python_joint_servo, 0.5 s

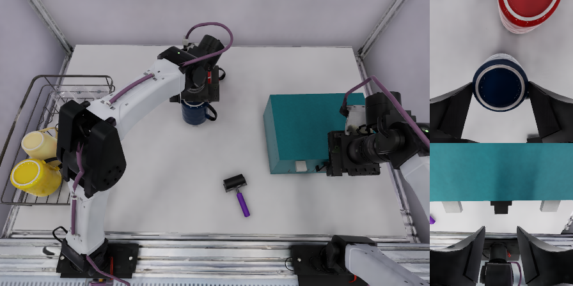R joints -2 66 57 -64 -1 -3, 202 -309 144, 29 1 -96, 3 -100 0, 50. L joints -33 126 112 -51 -21 -31, 442 65 105, 51 8 -85, 6 -100 -6, 85. Camera -1 0 728, 43 0 -90, 1 -100 0
right.servo_j([-0.040, 1.160, 1.001, -1.121, -0.016, -0.060])
right.gripper.move(0.050)
left.servo_j([-0.584, 2.201, 1.953, -0.893, -0.366, -0.546])
left.gripper.move(0.085)

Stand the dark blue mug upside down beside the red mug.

left.servo_j([-0.609, 2.325, 2.074, -0.829, -0.335, -0.533])
left.gripper.move(0.060)
